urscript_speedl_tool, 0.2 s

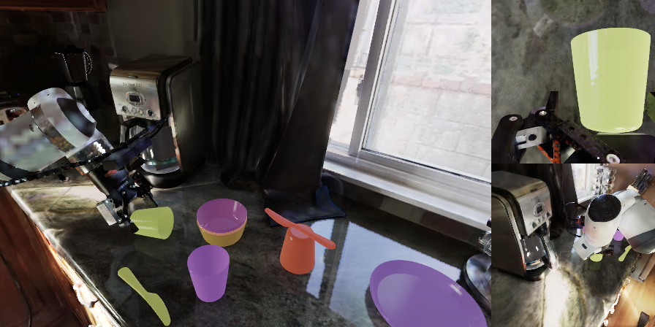R -241 447 533, 51 85 -11, -20 -1 -98, 88. Camera 479, 0 47 88, 100 -1 0

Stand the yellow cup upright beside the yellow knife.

speedl(in_tool([0.027, 0.000, 0.006, 0.01, -0.72, 0.01]), a=5)
rq_move(0)
